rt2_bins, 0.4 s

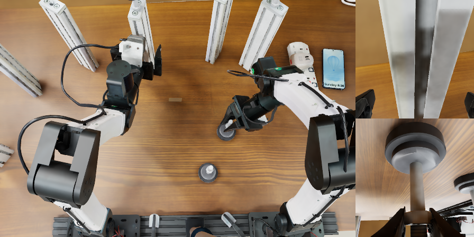R 273 -99 76, -22 61 -76, -96 -29 5, 20. L 492 133 165, 95 -23 -22, -23 -97 0, 92. Camera 28 32 911, 31 1 -95, -2 -100 -2

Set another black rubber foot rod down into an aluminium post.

0 136 105 136 55 104 133 255 87 186 129 127 129 149 0
